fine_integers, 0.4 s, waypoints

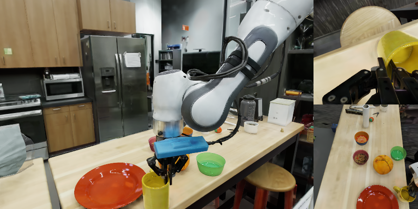R 341 323 87, 0 0 -100, 37 93 0, 10. Camera -49 645 463, 78 -57 -24, -59 -81 -2
34057,32289,8681,5841,30851,-19,1020

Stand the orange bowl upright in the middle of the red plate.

34234,32334,8733,5857,30812,57,3544
